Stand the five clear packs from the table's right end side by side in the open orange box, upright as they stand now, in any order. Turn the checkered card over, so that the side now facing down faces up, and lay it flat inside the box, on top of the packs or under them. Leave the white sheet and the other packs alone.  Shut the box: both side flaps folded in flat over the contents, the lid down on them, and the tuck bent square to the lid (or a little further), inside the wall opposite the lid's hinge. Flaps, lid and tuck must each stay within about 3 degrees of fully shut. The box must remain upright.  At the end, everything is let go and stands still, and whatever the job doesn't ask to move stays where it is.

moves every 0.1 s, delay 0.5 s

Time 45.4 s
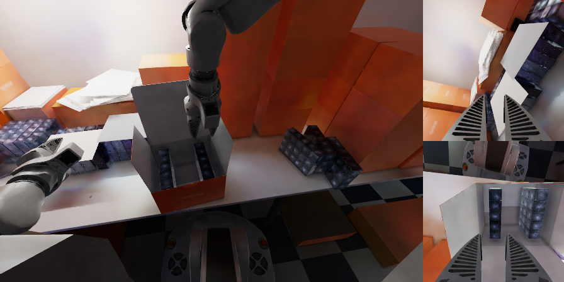C545 R495600360495598521403500474052e574490317 L381600347458534584545588486036e393551198 E500544

R534499507
R535500507
R535501507499499500500
R534502506
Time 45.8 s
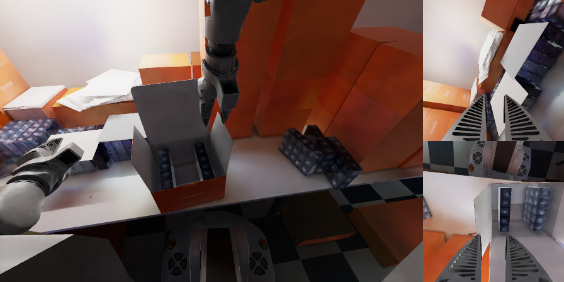C545 R505590363494598521403500475052e583486314 L381600347458534584545588486036e393551198 E500544

R534504506499499501505
R534506506499499501505e525516492
R534509505e524518492
R533511504500499500500
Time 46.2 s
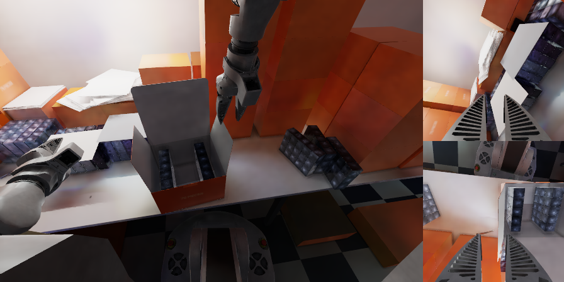C545 R518591367494598521403500474052e592488311 L381600347458534584545588486036e393551198 E500544

R532511504500498501500
R532513502
R533514502499498500500
R533513503
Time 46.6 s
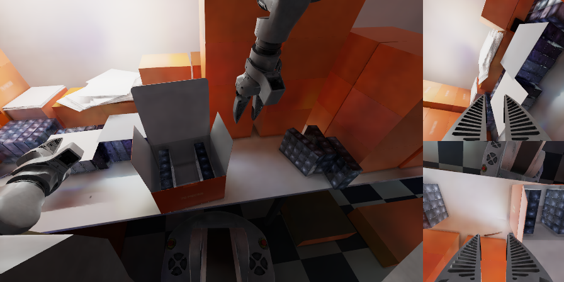C545 R532593370494598520404500472055e601492308 L381600347458534584545588486036e393551198 E500544

R533513503499498500500
R534514503e515521492
R533513502499499501500e514521492
R532514502498499501500
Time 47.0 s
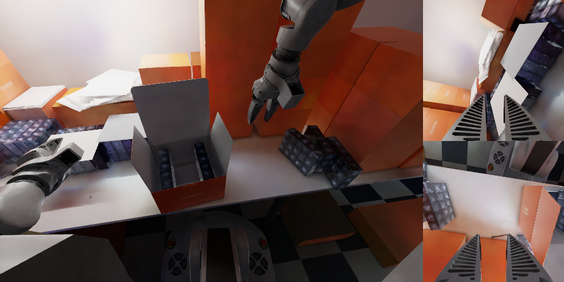C545 R545597373493598521405500470055e609498305 L381600347458534584545588486036e393551198 E500544

R532513503499498501500
R532512503
R532513502499499501500
R532512503499498500500
